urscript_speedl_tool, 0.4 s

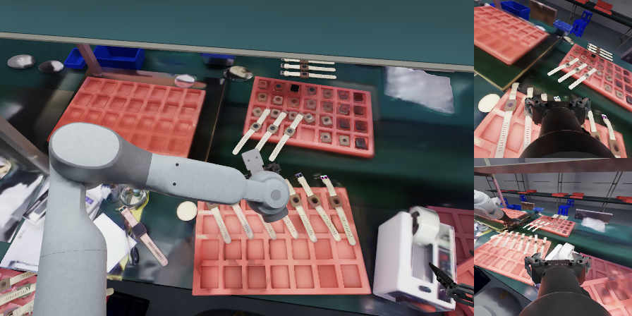R 477 637 131, -19 56 80, 97 -4 25, 101. L 55 771 420, -3 80 61, 93 -20 31, 101. Camera 877, 0 85 52, 100 0 0

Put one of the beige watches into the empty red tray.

speedl(in_tool([0.000, 0.000, 0.000, 0.00, 0.00, 0.00]), a=5) # right
rq_move(0) # right
speedl(in_tool([-0.178, -0.057, -0.052, 0.44, -0.18, 0.05]), a=5) # left
rq_move(0) # left
